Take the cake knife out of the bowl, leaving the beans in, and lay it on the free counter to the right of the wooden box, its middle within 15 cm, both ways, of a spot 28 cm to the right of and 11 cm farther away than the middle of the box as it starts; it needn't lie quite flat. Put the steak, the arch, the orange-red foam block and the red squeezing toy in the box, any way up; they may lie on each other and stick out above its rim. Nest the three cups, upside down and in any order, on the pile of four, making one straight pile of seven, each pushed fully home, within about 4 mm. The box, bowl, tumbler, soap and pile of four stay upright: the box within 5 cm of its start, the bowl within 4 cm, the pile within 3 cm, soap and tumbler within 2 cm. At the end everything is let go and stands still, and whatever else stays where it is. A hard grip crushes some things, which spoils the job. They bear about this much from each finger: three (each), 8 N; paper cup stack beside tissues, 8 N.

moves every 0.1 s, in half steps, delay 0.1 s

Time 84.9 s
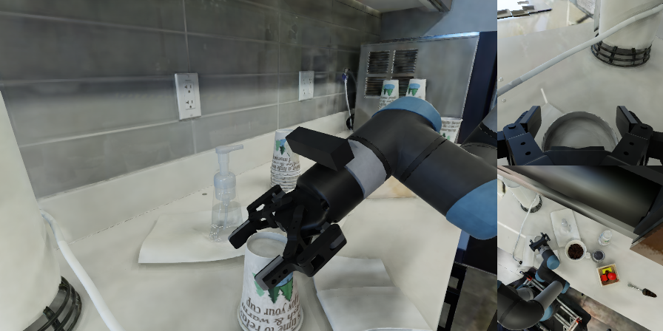C519 R497556319421550465459500591076

R499500502500500500477
R499500502500500500477
R499500502500500500493
hold
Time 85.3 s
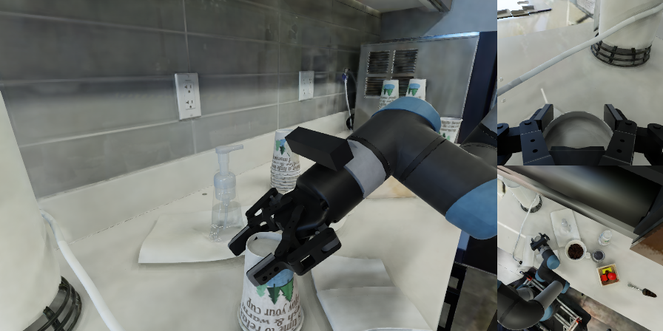C519 R497556320421550465459500591053

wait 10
R500496500
R499484502
R498464503
R496444502
R500424500
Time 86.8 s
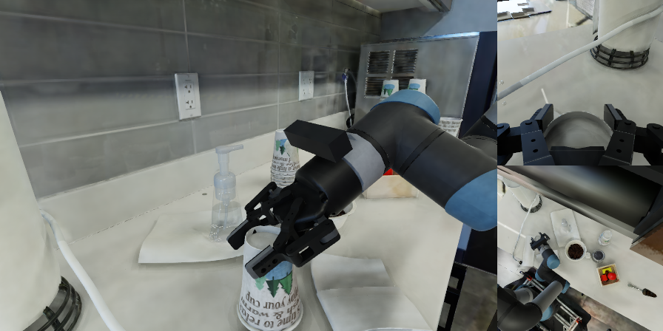C519 R497551320421550464459501591053

R503410495
R510398488
R517392480
R525388471
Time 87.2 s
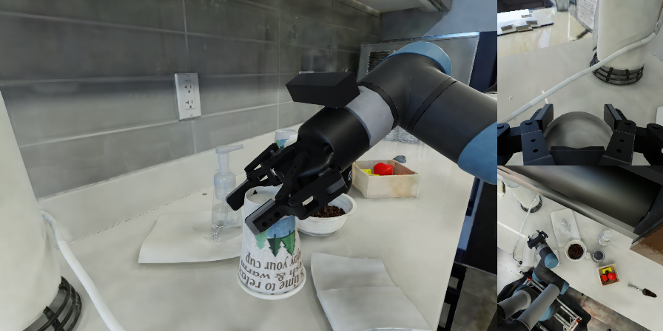C519 R498535319421550464459501591053

R532388464
R537392457
R542402453
R542416453
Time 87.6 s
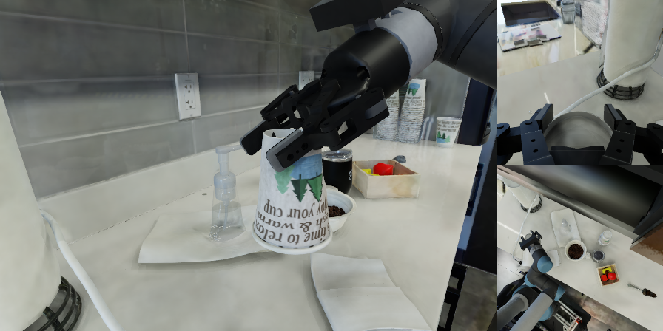C519 R504516312421550464459501591053

R539432456
R532448464
R520468475
R510486488
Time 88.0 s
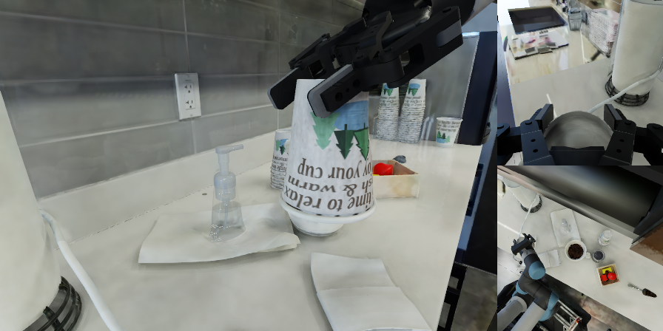C519 R510506305421550464459500591053

R502496497
hold
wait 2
R495496516500504500500
R478490562500512500500
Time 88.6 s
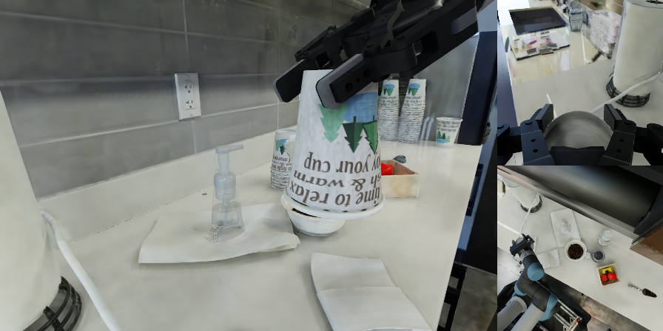C519 R510505305421550465459500591053

R457484631501526498500
R442482704502540497500
R444484768502554497500
R458492817502562497500
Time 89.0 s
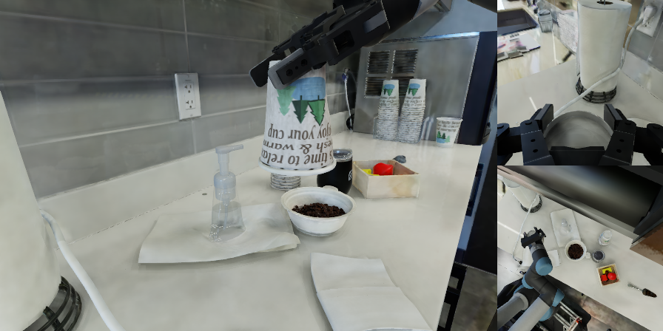C519 R502502336416552483480500598053

R481498717499542497500
R498508731498542499500
R521518762499548502500
R521518736500544500500
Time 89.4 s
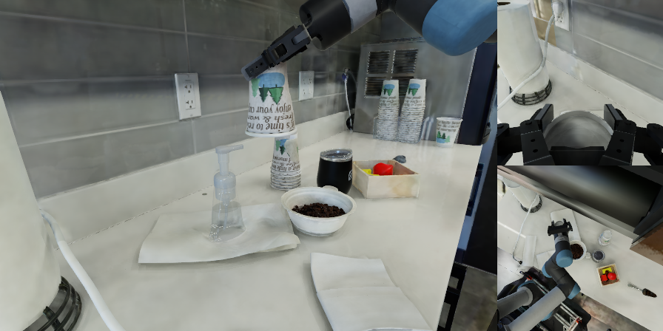C519 R500503384415552509511500599053

R541526723500542500500
R559530722501542503500
R555530698501538503500
R558530660501532503500
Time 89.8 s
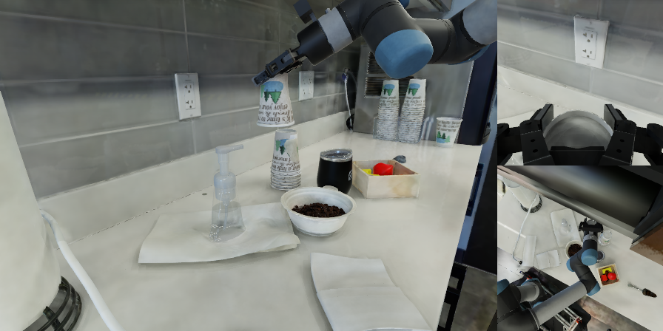C519 R509508424420551532537500593053

R555528630501526503500
R558530633501526503500
R529516559499512502500
R508504514
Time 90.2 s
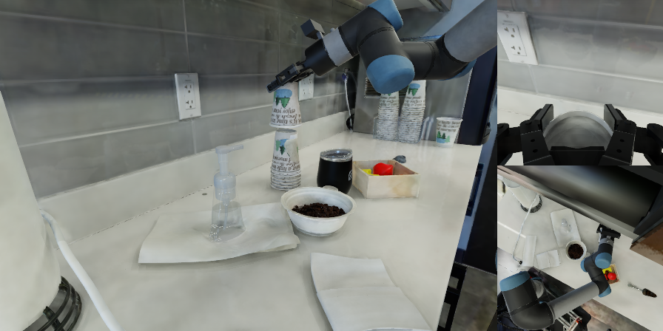C519 R517512443424550542548500588053

hold
hold
hold
R500518504
R499564509
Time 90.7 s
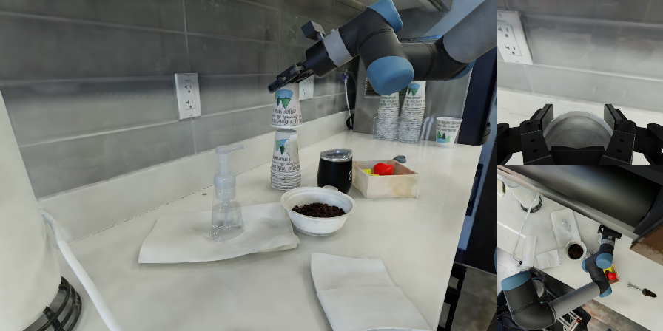C519 R517512443424550542548500588053

R497620512
R498656506
R499652497
R501612491
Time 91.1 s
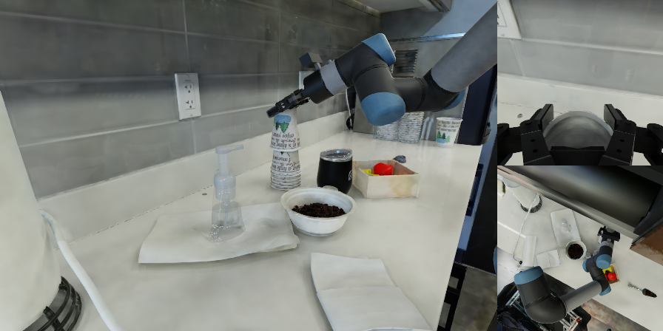C519 R517535445424550542548500587053

R501556491
R500518496
R500506496
R499504497
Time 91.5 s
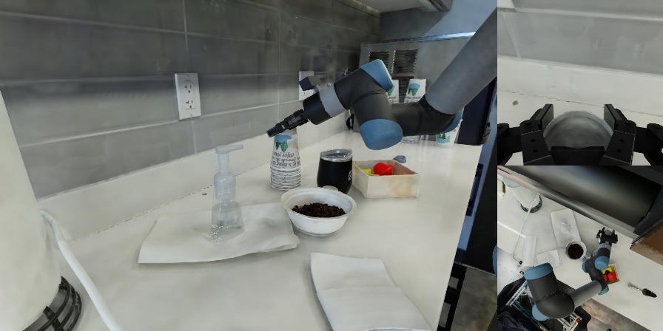C519 R517542444424550542548500587053

R499504497
R499504497
R499504497
hold
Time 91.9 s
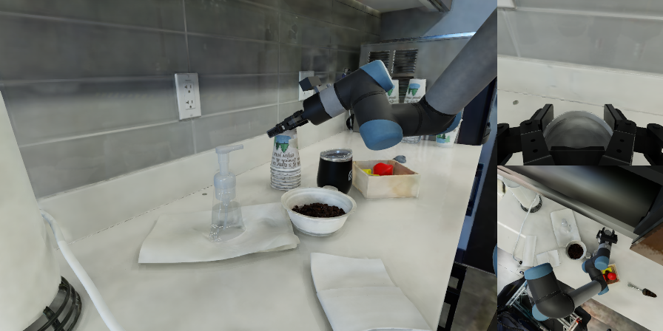C519 R517542444424550542548500587053

R500502500500500500523
R501502498500500500523
R501502498500500500522
R500500500500500500510
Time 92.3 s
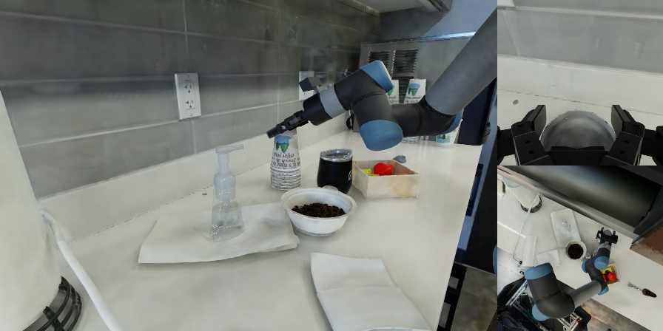C519 R517542443424550542548500587076

hold
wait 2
R514486497
R548454483
R587418463
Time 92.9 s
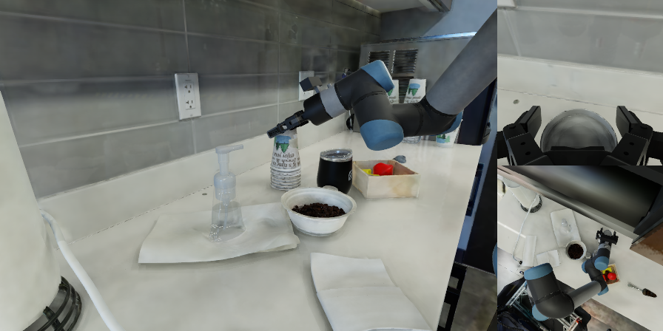C519 R519540443424550542548501587076

R608400445
R598408439
R567438450
R532470473
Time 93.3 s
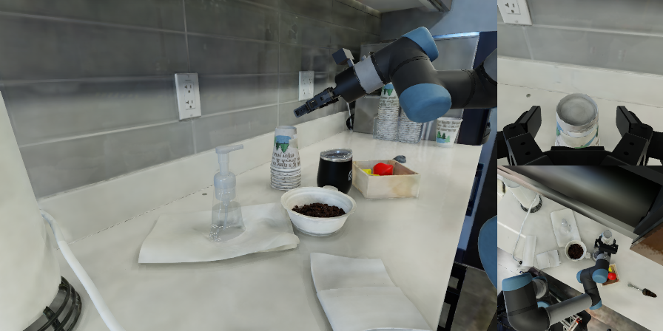C519 R536524433424550542548500587076

R510492492
hold
hold
hold
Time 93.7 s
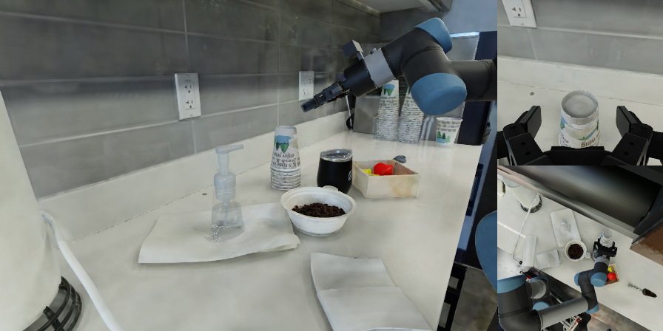C519 R538523432424550542548500587076

hold
hold
hold
hold
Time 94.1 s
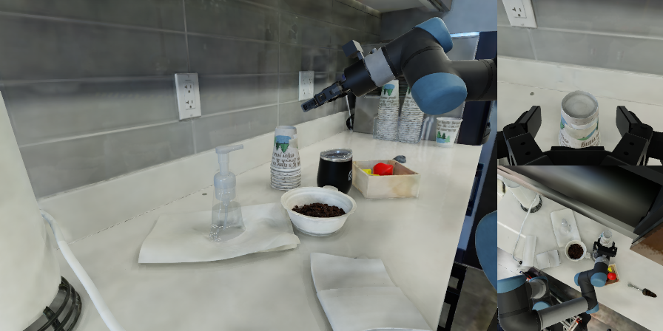C519 R538523432424550542548500587076

hold
hold
hold
hold
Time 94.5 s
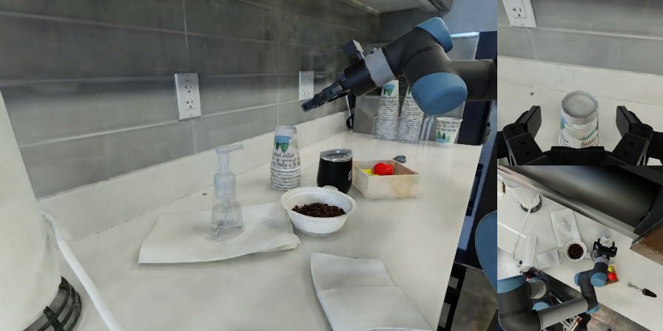C519 R538523432424550542548500587076

hold
hold
hold
hold
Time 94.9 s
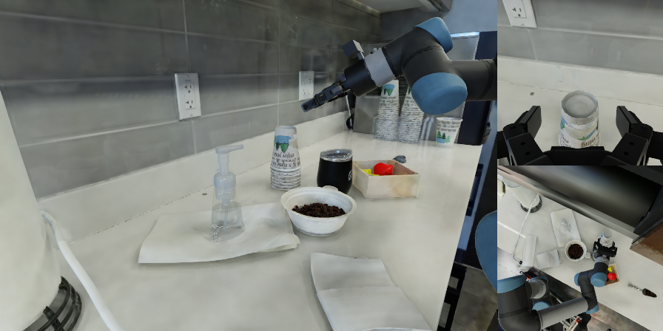C519 R538523432424550542548500587076

done
